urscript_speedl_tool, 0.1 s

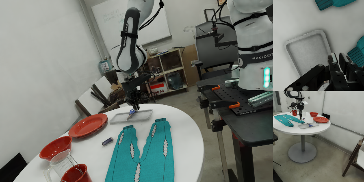R -111 350 809, 0 100 -3, -65 -2 -76, 12. Camera 439, -10 30 95, 95 30 0

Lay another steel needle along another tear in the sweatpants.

speedl(in_tool([-0.044, -0.036, -0.001, 0.04, -0.02, -0.24]), a=5)
rq_move(221)
